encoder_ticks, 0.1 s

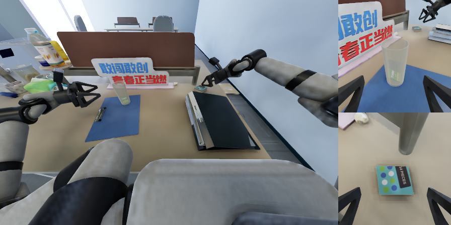R joints -54 51 -37 -94 54 48 -24, 637 -187 78, 53 45 -71, 65 -76 0, 89. L joints 27 65 58 -104 63 17 -80, 456 416 123, 58 -80 -14, -81 -58 0, 83. Torso joints 409. Base. Camera 64 62 383, 69 0 -72, 0 -100 0
1434,2629,1622,977,2658,2591,1771,89,2357,2787,2708,868,2765,2244,1135,83,409,0,0,2048

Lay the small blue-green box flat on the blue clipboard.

1434,2629,1622,977,2658,2591,1771,90,2359,2787,2720,875,2766,2249,1123,84,409,0,0,2048
